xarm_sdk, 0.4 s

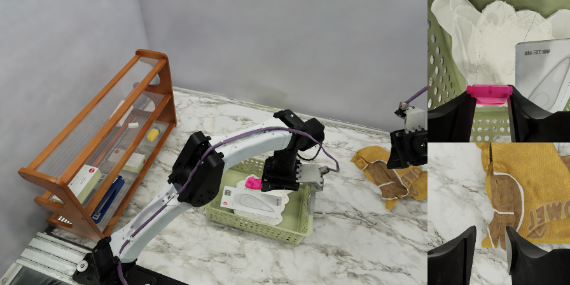R 518 -339 122, 45 30 -84, 54 -84 -1, 35. L 368 -1 60, 0 -8 -100, -100 -4 0, 35. Camera -109 10 753, 63 21 -75, 32 -95 0
right.set_servo_cartesian([518.4, -339.2, 122.3, -179.6, -32.8, 32.6])
right.set_gripper_position(337)
left.set_servo_cartesian([368.3, -0.9, 59.8, 179.8, -4.7, -87.5])
left.set_gripper_position(337)

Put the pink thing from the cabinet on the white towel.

right.set_servo_cartesian([518.4, -339.2, 122.5, -179.6, -32.8, 32.6])
right.set_gripper_position(348)
left.set_servo_cartesian([371.9, 6.2, 46.6, 179.4, -3.1, -87.0])
left.set_gripper_position(292)
